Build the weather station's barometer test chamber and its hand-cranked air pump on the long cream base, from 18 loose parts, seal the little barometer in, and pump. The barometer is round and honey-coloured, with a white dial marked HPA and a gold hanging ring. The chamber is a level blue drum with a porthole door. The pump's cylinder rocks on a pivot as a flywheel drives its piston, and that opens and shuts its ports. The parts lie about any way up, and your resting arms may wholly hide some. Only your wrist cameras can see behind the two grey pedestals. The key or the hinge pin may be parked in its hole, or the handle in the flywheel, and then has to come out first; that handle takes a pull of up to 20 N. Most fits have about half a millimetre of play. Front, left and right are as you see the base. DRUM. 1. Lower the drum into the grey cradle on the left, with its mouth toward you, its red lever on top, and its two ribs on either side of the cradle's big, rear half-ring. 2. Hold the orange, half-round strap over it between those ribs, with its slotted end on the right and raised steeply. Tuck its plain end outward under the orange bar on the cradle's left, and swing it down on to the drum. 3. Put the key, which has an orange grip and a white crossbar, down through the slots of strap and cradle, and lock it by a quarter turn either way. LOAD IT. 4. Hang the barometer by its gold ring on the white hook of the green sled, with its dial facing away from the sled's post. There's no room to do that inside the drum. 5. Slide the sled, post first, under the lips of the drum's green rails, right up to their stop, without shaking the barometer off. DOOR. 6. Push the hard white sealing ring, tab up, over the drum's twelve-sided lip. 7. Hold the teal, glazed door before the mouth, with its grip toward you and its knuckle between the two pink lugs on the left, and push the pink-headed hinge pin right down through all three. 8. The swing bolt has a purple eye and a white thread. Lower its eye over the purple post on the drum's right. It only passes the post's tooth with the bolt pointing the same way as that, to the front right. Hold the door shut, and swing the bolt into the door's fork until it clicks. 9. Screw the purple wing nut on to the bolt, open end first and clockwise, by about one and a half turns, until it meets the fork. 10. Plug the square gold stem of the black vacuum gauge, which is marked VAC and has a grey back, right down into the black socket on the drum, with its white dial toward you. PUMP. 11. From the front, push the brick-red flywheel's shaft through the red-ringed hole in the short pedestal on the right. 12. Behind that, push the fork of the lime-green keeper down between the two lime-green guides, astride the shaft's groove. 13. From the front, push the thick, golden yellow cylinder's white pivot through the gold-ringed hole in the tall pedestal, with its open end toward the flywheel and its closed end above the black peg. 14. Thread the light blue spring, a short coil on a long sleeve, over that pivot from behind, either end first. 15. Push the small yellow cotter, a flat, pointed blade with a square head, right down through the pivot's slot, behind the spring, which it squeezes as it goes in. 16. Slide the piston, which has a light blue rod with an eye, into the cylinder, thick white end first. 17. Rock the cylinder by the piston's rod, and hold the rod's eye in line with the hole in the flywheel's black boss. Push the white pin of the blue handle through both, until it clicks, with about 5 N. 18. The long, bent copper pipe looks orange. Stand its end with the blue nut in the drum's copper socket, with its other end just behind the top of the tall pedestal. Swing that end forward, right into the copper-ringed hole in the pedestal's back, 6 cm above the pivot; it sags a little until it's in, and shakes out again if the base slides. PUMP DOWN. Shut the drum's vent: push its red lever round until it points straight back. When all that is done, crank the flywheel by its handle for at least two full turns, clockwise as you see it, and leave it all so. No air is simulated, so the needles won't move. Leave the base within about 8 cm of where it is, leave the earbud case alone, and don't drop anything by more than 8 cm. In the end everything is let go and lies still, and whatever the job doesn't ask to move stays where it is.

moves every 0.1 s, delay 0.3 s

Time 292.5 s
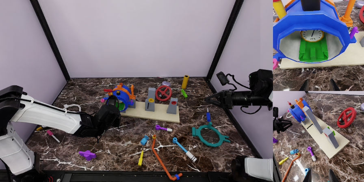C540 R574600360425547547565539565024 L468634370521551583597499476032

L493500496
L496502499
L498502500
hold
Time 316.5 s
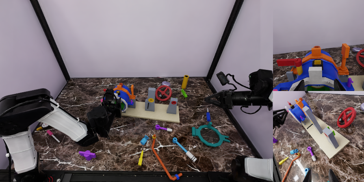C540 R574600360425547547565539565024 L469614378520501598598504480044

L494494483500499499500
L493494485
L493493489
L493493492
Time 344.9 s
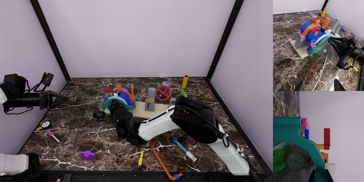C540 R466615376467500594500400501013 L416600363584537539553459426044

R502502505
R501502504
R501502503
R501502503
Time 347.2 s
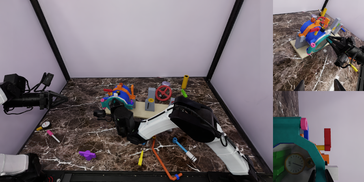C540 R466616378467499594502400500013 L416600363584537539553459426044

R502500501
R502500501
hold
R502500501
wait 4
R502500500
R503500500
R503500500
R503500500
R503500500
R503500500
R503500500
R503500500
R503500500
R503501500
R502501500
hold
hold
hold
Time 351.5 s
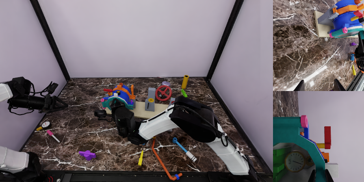C540 R467616378468499595502400500013 L405619365567566533574435481044

L475522493476480507500
L474521492476480508500
L474520492476480508500
L473520491476479508500
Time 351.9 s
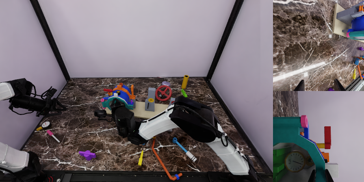C540 R467616378468499595502400500013 L400626364559576528578438506044

L473519489476479509500
L473519487476479509500
L473517486476479510500
L472516485477479511500
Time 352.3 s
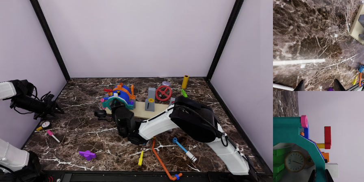C540 R467616378468499595502400500013 L395632362550584520579446531044

L472516484477479511500
L472515483477479512500
L472514482478479512500
L478509485483484510500
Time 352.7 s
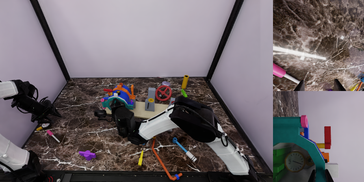C540 R467616378468499595502400500013 L389637359540591511575461552044

L479507485485485510500
L480505486486486510500
L480505486486487510500
L482504487487489508500
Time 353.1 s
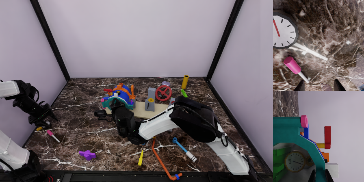C540 R467616378468499595502400500013 L385640357532595503570474567044

L483503488488490508500
L484502488489490508500
L485502488489490508500
L485502487489490508500
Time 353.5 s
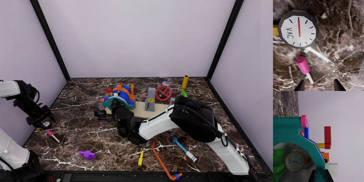C540 R467616378468499595502400500013 L382642355526596498565484574044

L486502488490492507500
L488500489491494505500
L490499491493495504500
L491498492494496504500
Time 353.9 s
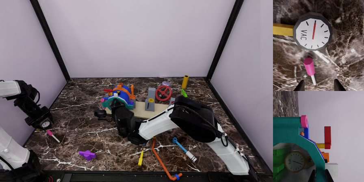C540 R467616378468499595502400500013 L380643354523597495561490578044

L492497492495497504500
L493497492495497503500
L494498493496498503500
L496499495497498502500
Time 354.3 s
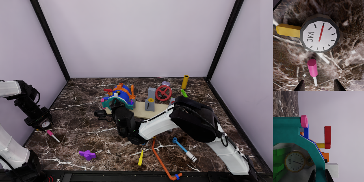C540 R467616378468499595502400500013 L379644353522597493560493580044

L498500497
hold
hold
hold
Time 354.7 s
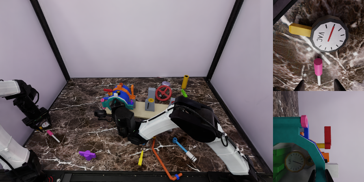C540 R467616378468499595502400500013 L377643352519598490558497581044

hold
L501504503501501501500
L501509505502501502500
L503512504502501502500
L505515503502501502500
L506519500
L507521498
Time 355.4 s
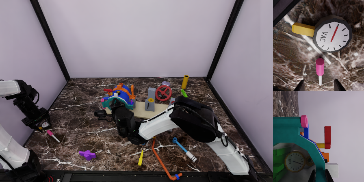C540 R467616378468499595502400500013 L377643352518598490558498582044

L507517499
L507516498
L507514497
L508515494499503500500
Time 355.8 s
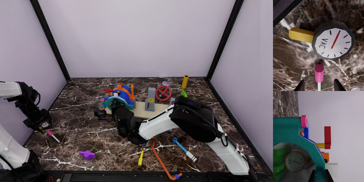C540 R467616378468499595502400500013 L377647352518598491557498582044

L507513495
L507513496
L508514495499502499500
L508513494
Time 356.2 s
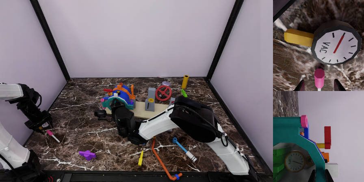C540 R467616378468499595502400500013 L378649352518598490557498582044

L507511495
L507509496
L507508497
L507508496
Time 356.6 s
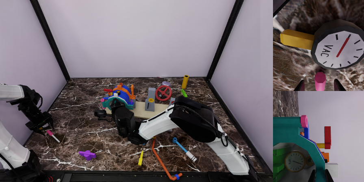C540 R467616378468499595502400500013 L378651351518598490557498582044

L507508496
L506506497
L503503500
L501501501
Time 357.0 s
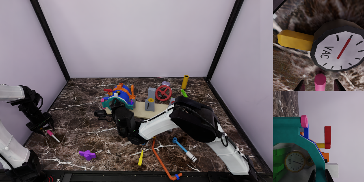C540 R467616378468499595502400500013 L379652350518598489557499582044

hold
hold
L501500499499501500460
L501500499499501500460
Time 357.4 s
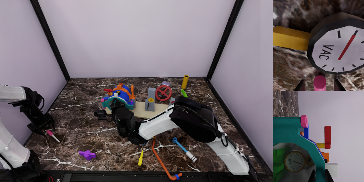C540 R467616378468499595502400500013 L379653350518598489558498581044

L501500499499500500472
L500500499499500500487
L500500499500500500487
L500500499500500500487
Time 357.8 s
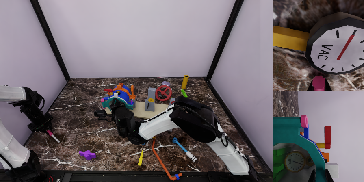C540 R467616378468499595502400500013 L379653350518598489558498581014

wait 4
L500487500
L500475500
L503462510505504500490
L504450523510507500490
L508446538518512501490
L512449542521516500490
L517453541522518498490
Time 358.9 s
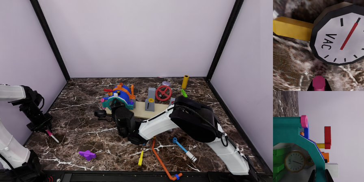C540 R467616378468499595502400500013 L380646353517598491561497580014

L520453542523519497490
L521450543524520498490
L523447543526521498490
L525445541527521498490
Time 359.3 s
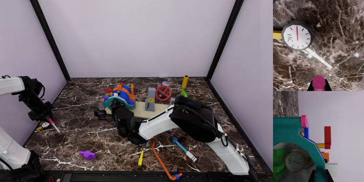C540 R467616378468499595502400500013 L384637362517599503570486570014

L526444540528521498490
L528444539529521498490
L529443540530522498490
L530443539530522498490
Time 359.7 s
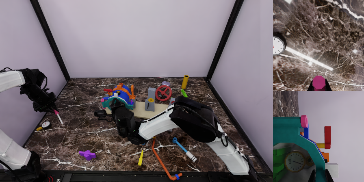C540 R467616378468499595502400500013 L391626372521596518582473550014

L531442539531522498490
L532443537532522498490
L533443535533522498490
L534445533534522498490
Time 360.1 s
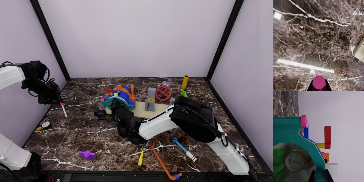C540 R467616378468499595502400500013 L399618378527592528588465531014

L535445533535522498490
L536448532535522498490
L537452529534522498490
L538458525534522498490
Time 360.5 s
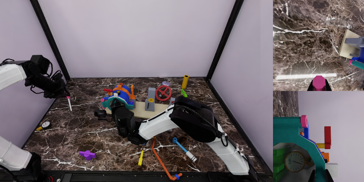C540 R467616378468499595502400500013 L408611384534585540591460507014

L538463521533522498490
L539465518534522498490
L539464518535522498490
L540463515536522497490
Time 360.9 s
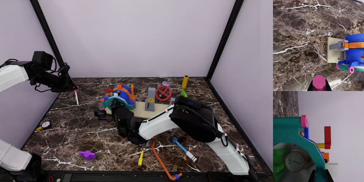C540 R467616378468499595502400500013 L418606389544575550590459482014

L540462513536522497490
L539461509537522496490
L539460505538522496490
L538460501538522496490
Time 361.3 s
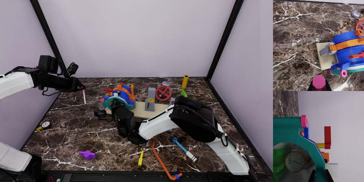C540 R467616378468499595502400500013 L429607391555563554583465456014

L538459498539521496490
L528458500533516496490
L525458497531515496490
L521457497530513495490
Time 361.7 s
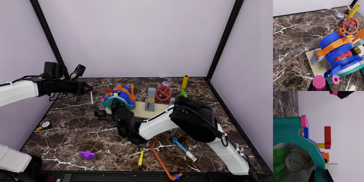C540 R467616378468499595502400500013 L438607390565552555574473438014

L521460494529513496490
L519463494525512496490
L516463495524510496490
L513463495522509496490
